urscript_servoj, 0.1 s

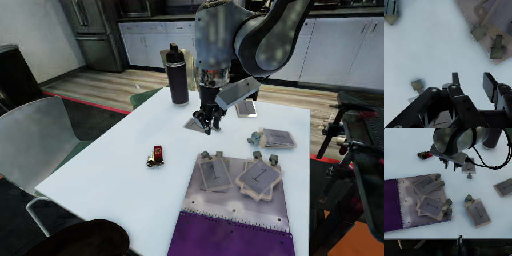R joints -4 38 11 -119 -27 157 53, 569 89 91, 2 -4 -100, 42 91 -2, 35. Camera 403 541 467, 37 -70 -61, -91 -42 -7
servoj([-0.0740, 0.6659, 0.1979, -2.0767, -0.4737, 2.7413, 0.9219])
rq_move(152)

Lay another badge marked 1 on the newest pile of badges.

servoj([0.0120, 0.7975, 0.1928, -1.9406, -0.4547, 2.7105, 0.9917])
rq_move(151)
